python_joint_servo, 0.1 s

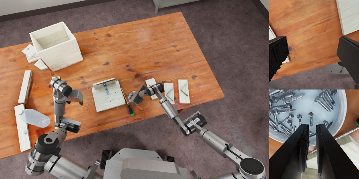R joints -29 107 87 -46 14 68 150, 460 97 24, 17 37 -91, -90 43 0, 10. L joints 38 82 -99 -111 -24 148 -31, 343 449 157, -1 0 -100, 1 -100 0, 72. Camera 52 52 1172, 38 3 -92, 10 -100 1
right.servo_j([-0.500, 1.860, 1.511, -0.805, 0.239, 1.195, 2.624])
right.gripper.move(0.010)
left.servo_j([0.663, 1.429, -1.735, -1.945, -0.418, 2.587, -0.547])
left.gripper.move(0.072)

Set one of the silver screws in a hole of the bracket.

right.servo_j([-0.492, 1.860, 1.519, -0.775, 0.244, 1.183, 2.612])
right.gripper.move(0.008)
